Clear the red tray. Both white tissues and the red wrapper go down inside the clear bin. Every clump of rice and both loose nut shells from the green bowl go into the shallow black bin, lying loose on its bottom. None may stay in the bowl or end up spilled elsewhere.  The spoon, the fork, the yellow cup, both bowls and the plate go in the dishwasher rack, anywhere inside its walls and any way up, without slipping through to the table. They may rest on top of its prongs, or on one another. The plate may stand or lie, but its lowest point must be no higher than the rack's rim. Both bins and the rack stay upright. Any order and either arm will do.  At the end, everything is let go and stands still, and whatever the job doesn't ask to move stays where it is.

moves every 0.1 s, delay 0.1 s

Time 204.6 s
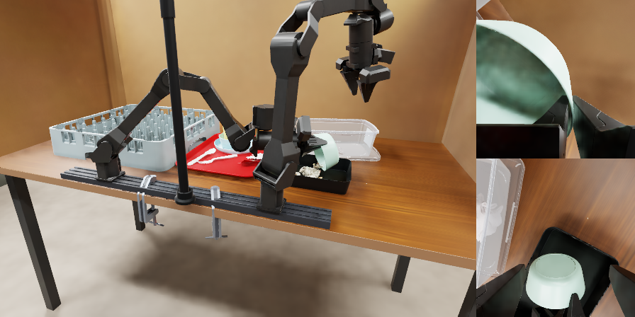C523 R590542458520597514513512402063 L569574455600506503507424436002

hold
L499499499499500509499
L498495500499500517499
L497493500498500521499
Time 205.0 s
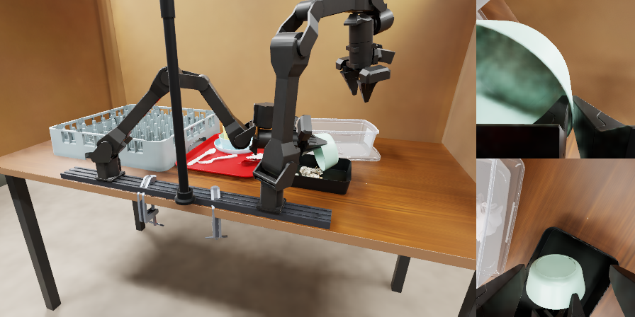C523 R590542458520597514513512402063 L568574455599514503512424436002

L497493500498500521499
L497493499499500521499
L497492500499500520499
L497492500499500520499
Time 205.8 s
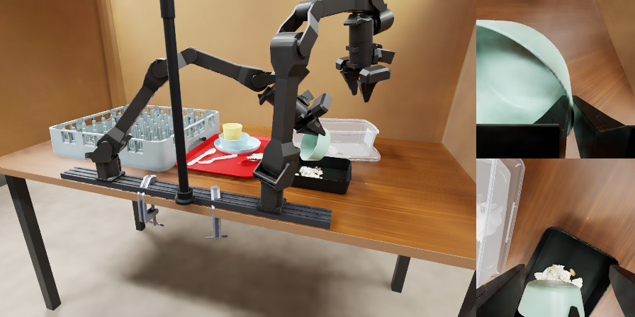C523 R590542458520597514513512402063 L566567455575566502553441439002

L499499499500500504499
L500502500
hold
hold
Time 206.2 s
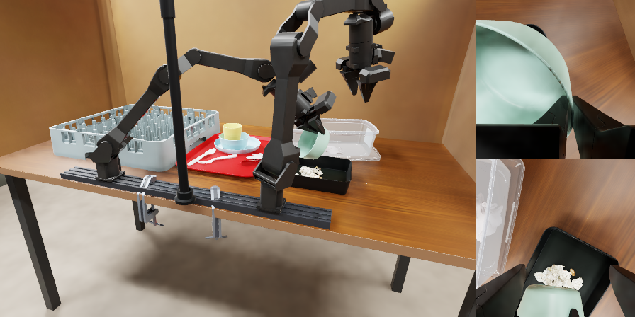C523 R590542458520597514513512402063 L566567454570571501557445439002

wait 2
L498501504
L492500516503499503499
L481501533507498506499
L470500549510498509499
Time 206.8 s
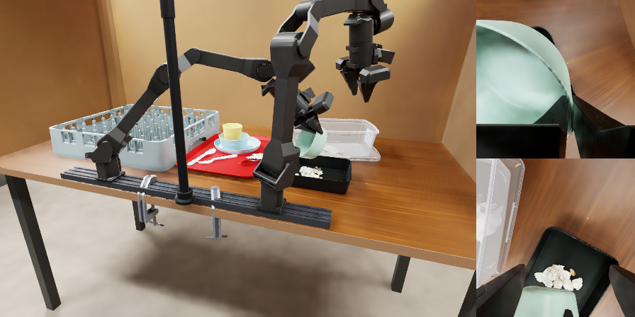C523 R590542458520597514513512402063 L563567458568573504559448439002

L458501561513498512499
L445501569514498516499
L431501572514498519499
L419500571513499522499
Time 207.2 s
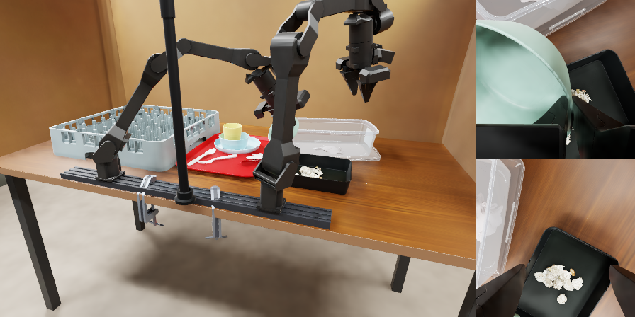C523 R590542458520597514513512402063 L545567483554582518568470433002

L408500566512500524499
L399501557509501526499
L392501547506502528499
L389500534503503528499
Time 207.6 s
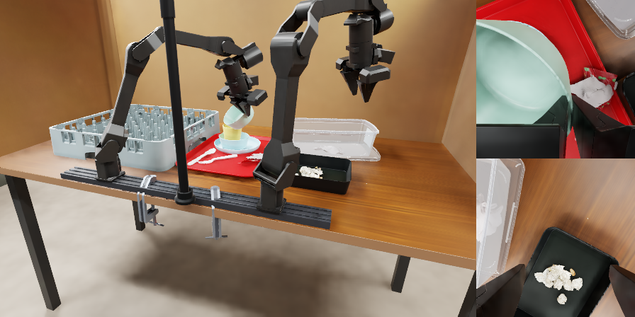C523 R590542458520597514513512402063 L507565508525592530572503430002

L390498522500504527499
L395498509496505526499
L401498498493505524499
L411498489492505521499
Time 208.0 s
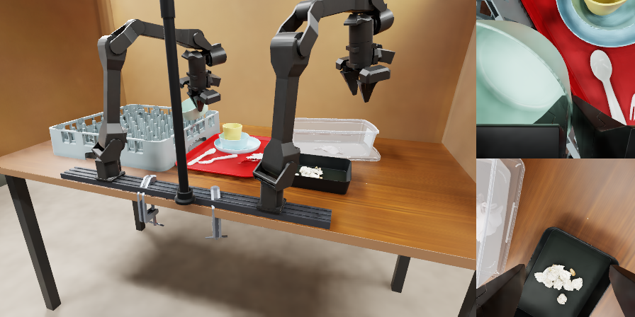C523 R590542458520597514513512402063 L464564516493596527562526426002

L422498484491504519499
L435498481491504516499
L449498482491504512499
L464499485493503508499
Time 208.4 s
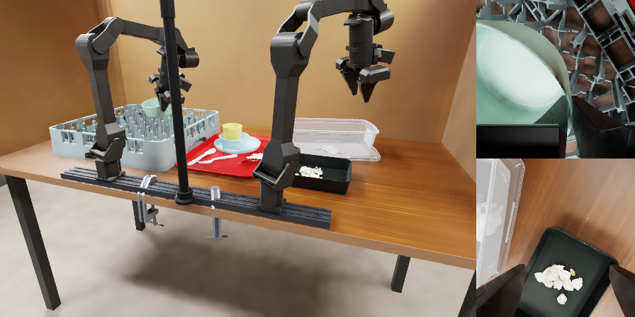C523 R590542458520597514513512402063 L435562510472594517550529419002

L480499490496502504499
L492500496
hold
hold
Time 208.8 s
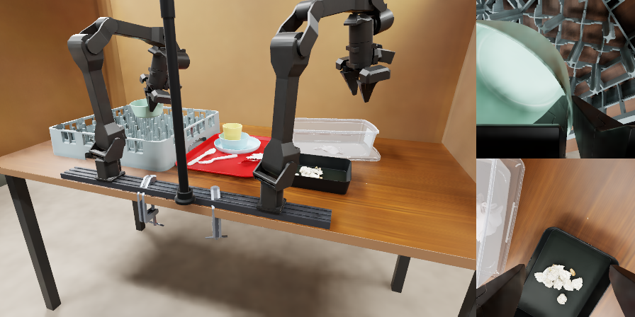C523 R590542458520597514513512402063 L428562506467594513547528416002

hold
hold
L500506499498500501499
L500512499
L500516499497500501499
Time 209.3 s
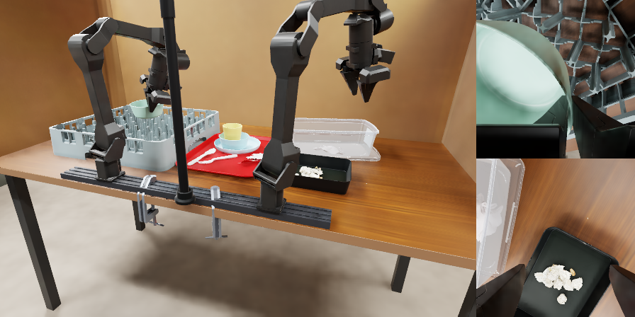C523 R590542458520597514513512402063 L427563506467594512547527416002

L499516499
L499515499498500501499
L499515499497500501499
L500515499
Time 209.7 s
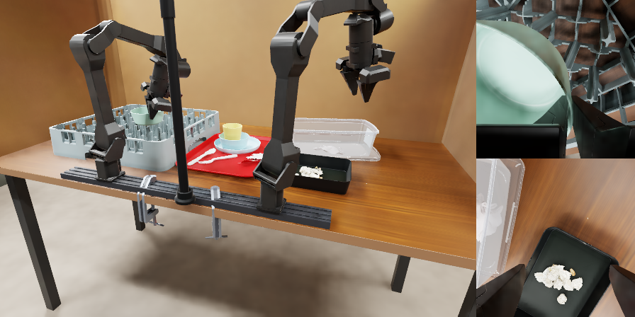C523 R590542458520597514513512402063 L427569506466594509547525415002

L500515499498500501499
L500510500
L500504500
hold
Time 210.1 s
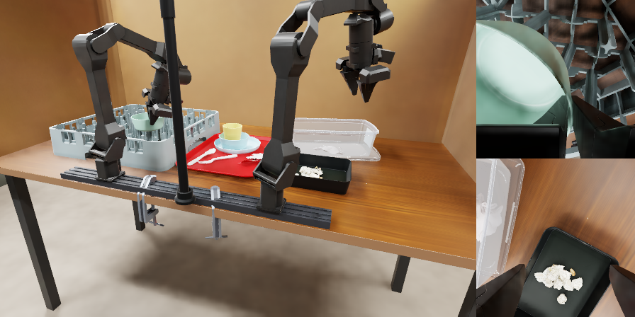C523 R590542458520597514513512402063 L427573505465593507546523414002

L500500500499500500522
L500500500499500500522
L500500500500500500518
hold
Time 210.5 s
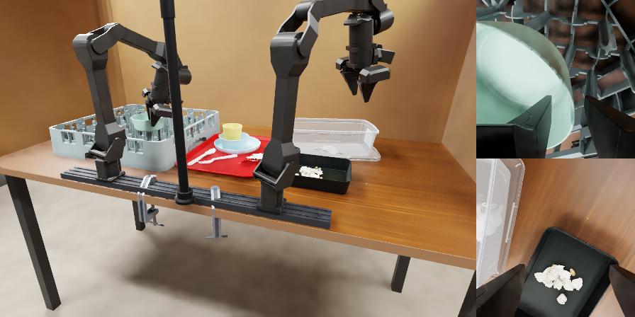C523 R590542458520597514513512402063 L427574506465593507546523414025

L502495499
L504489499
L505486499
L505485499
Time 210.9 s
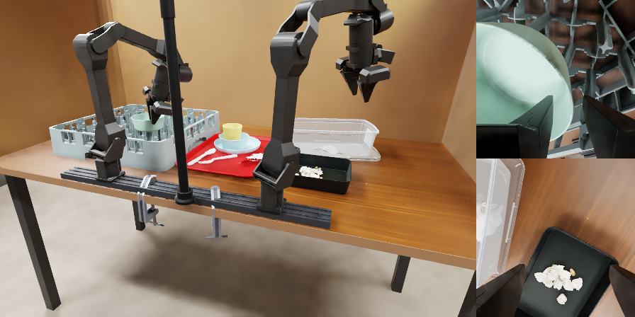C523 R590542458520597514513512402063 L428571506465593507546524414023

L504488499
L502488500502499499500
L501487500504500498500
L501485500506500497500
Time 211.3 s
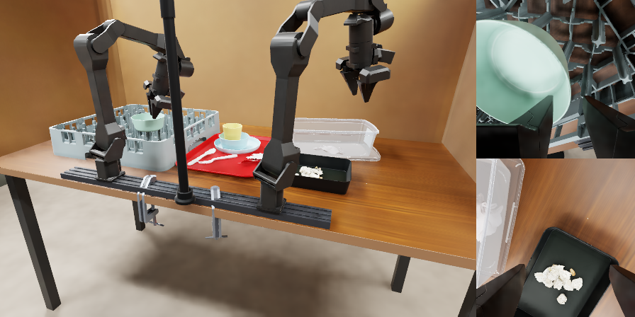C523 R590542458520597514513512402063 L429566505465594508546524415023

L501485501507500496500
L501485501506500496500
L502485500506500496500
L501490500504500498500
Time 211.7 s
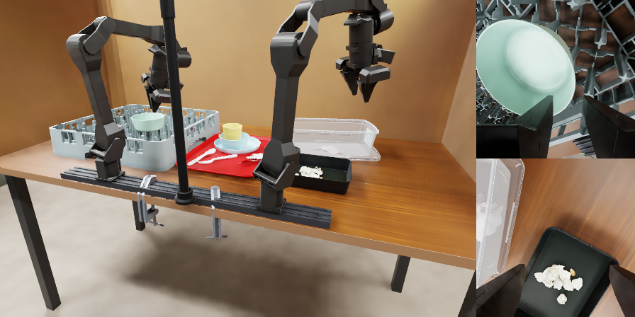C523 R590542458520597514513512402063 L430560505470594516547529417023

L500496500
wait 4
L503501502500501500500
L511506505500506499500
L523513510501512498500
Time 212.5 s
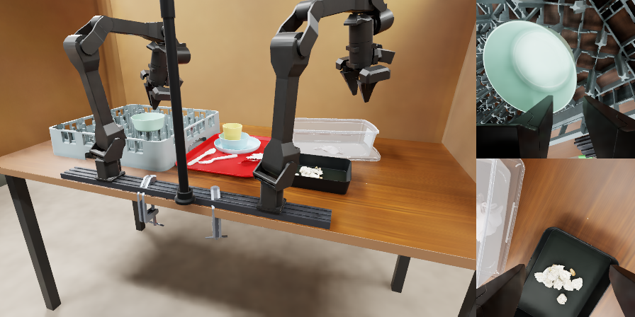C523 R590542458520597514513512402063 L431559506472594519547530417023

L535520513502519497500
L544524513503524496500
L551527512503527496500
L556529508504529496500
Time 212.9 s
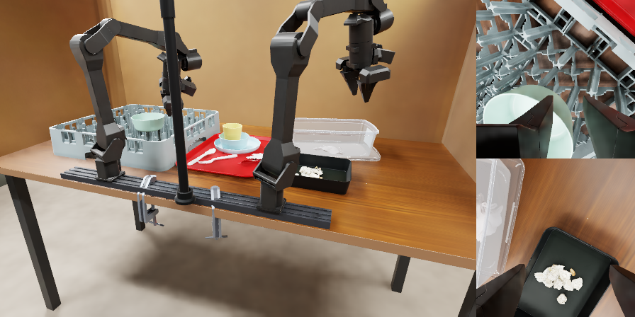C523 R590542458520597514513512402063 L445567510483594528524532408023

L559530504505531496500
L558529498506531496500
L556528493506531497500
L552525490506529497500
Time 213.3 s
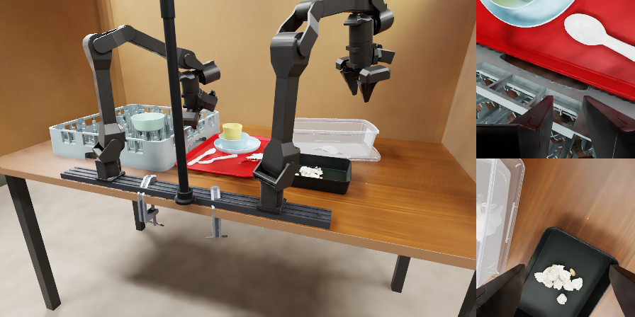C523 R590542458520597514513512402063 L468579511503593538486538408023

L545522488506525497500
L536518487505521498500
L527512489504516498500
L516507493502509499500
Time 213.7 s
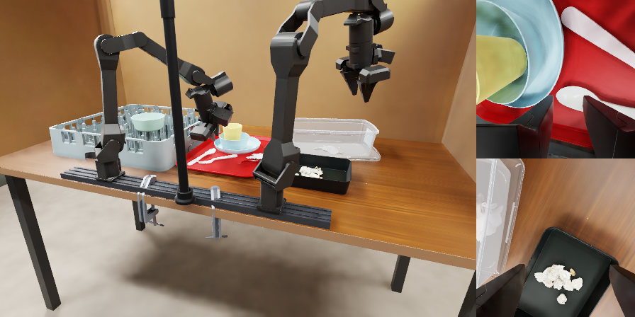C523 R590542458520597514513512402063 L485587506519589541459545421023

L507503498501503499500
L502502499
hold
hold
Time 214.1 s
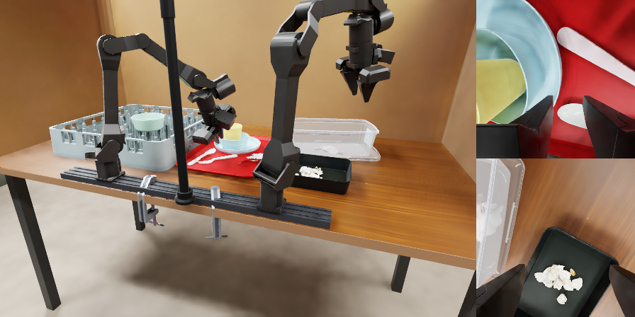C523 R590542458520597514513512402063 L488588505523589541455546424023

hold
L502505503
L503510506
L505513507
L505512507
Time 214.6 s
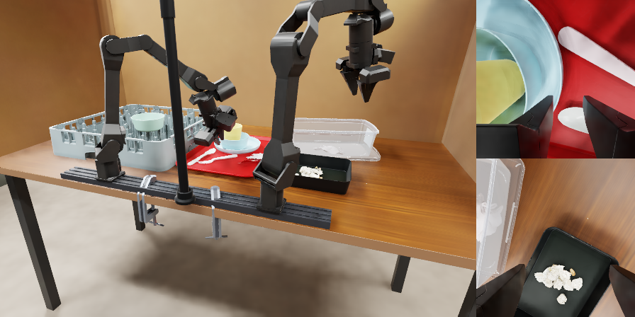C523 R590542458520597514513512402063 L488591507523589541456546423023

L505512507
L503508504
L503507504
L504508505
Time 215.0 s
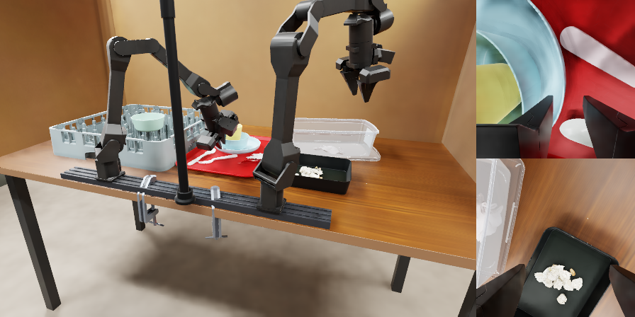C523 R590542458520597514513512402063 L490595509522589541456546423023

L504509505
L504508505
L504507505
L503507504
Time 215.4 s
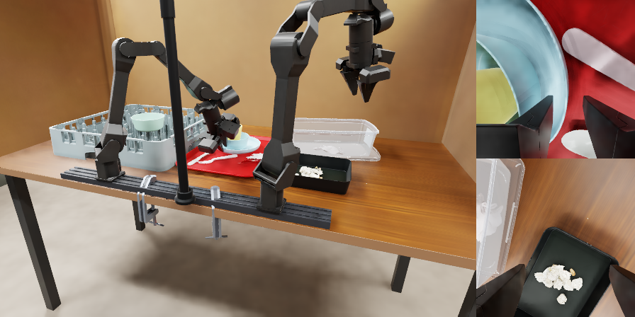C523 R590542458520597514513512402063 L491599510522589540456546423023

L503506504
L502506503
L502505502
L502501502500501500477
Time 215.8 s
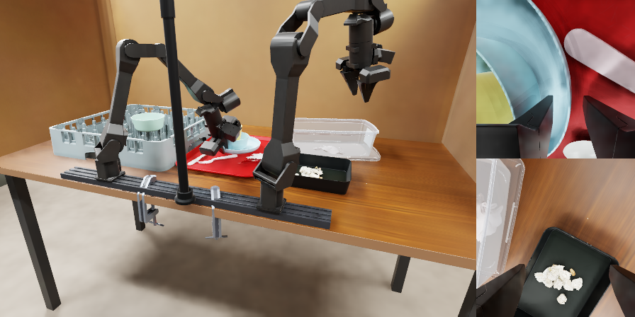C523 R590542458520597514513512402063 L492601512522589540456546423023

L501500501500501500477
L500500500500500500490
hold
hold
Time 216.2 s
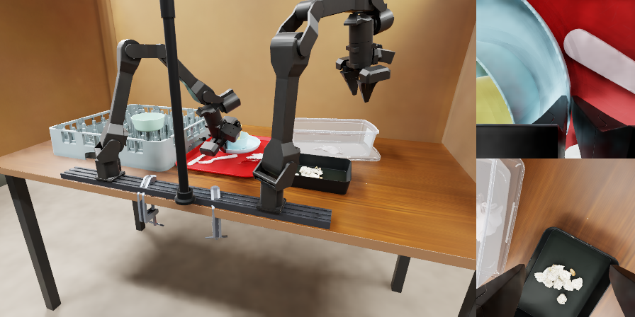C523 R590542458520597514513512402063 L492602512522589540455546424002

hold
L501494500
L500488500
L501484501
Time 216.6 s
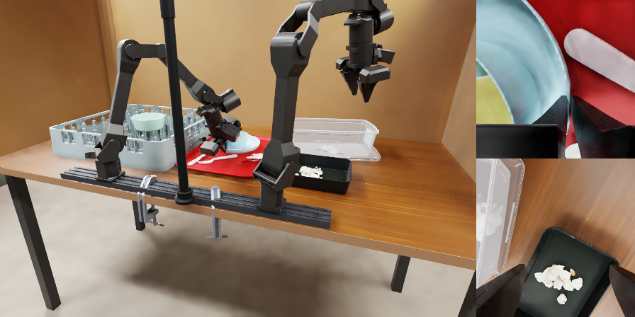C523 R590542458520597514513512402063 L492601512522589540455546423002

L500488501
L500494500
L501497500
L501498501
